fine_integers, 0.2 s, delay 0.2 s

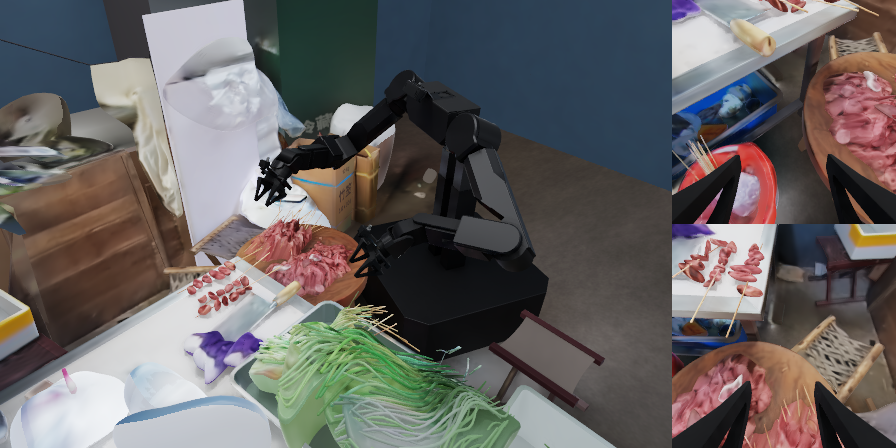R 580 -86 257, 71 41 -57, 50 -87 0, 48. L 391 265 190, 80 -15 -58, -19 -98 -1, 67. Camera 843 1303 1116, -29 -77 -56, -94 35 0
57951,-8565,25717,-25035,-6725,-13130,4847,39126,26506,19014,27102,-2618,14080,6732

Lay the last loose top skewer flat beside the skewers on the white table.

57974,-9187,25459,-25107,-6560,-13078,4976,39114,26524,18996,27096,-2623,14063,6824
